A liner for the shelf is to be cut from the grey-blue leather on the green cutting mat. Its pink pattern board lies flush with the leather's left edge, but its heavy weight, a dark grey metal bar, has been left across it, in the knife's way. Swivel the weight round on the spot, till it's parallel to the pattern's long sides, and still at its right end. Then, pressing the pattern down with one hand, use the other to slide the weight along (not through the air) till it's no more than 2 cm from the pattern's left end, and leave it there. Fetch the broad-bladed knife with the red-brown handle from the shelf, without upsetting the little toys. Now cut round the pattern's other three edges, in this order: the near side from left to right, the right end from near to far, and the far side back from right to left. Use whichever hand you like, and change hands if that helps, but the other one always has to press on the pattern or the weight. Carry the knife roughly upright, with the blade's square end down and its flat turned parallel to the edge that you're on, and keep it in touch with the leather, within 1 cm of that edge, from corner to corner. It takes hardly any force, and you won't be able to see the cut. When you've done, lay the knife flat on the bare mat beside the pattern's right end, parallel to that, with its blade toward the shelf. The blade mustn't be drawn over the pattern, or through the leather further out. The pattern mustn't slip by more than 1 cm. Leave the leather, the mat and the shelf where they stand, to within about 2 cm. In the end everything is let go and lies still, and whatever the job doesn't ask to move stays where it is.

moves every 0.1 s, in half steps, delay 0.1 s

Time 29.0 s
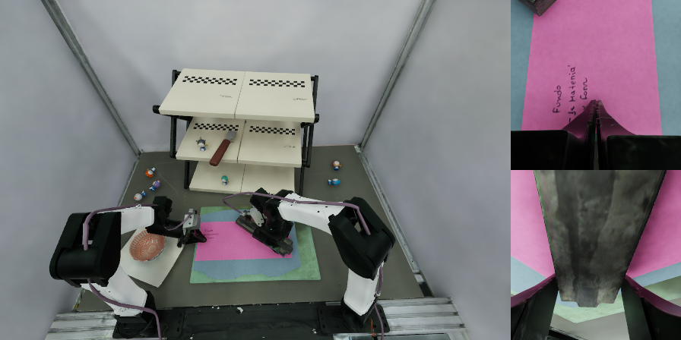C550 R520701331495600503554500584066 L454699334587548501503496400000

R502482534502412504490 L465560478493500530500
R496484534500416506490 L465560478492500532500
R493488528500430506490 L465560478494500532500
R489492525500438506490 L465560478494500532500
R487494523500442506490 L465560478492500532500
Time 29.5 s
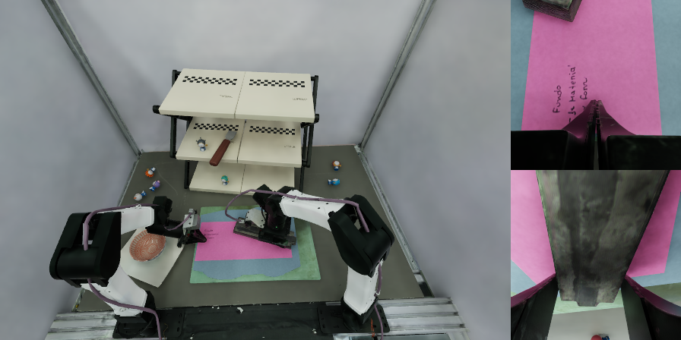C550 R524701336495600501520500598066 L454699334587548501503496400000

R485494525500440506490 L465560478492500532500
R485498523500446508490 L465560478492500532500
R483500523498444508490 L465560478494500532500
R483500523498446508490 L465560478494500532500
R481500519498452508490 L465560478492500532500
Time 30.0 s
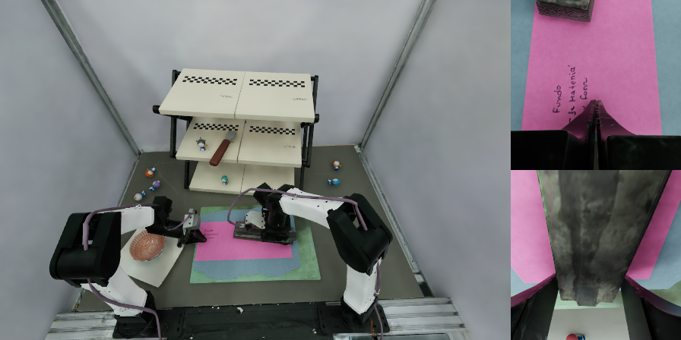C550 R524701339496600500503500600066 L454699334588548501503496400000

R481502513498460508490 L465560478492500532500
R482502509498466508490 L465560478494500532500
R482498507498470508490 L465560478494500532500
R500500500500500500490 L465560478492500532500
L465560478492500532500
